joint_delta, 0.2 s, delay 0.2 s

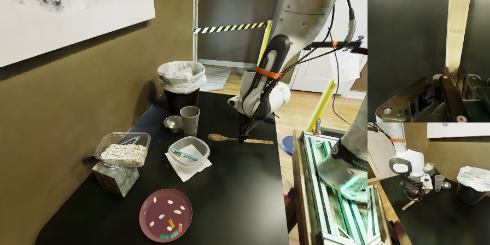R joints -9 19 -5 -158 18 176 -45, 351 -115 63, -1 0 -100, -21 98 0, 16. Camera 344 561 650, 33 -73 -60, -92 -39 -4

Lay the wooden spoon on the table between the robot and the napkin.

R417600572537508576470484
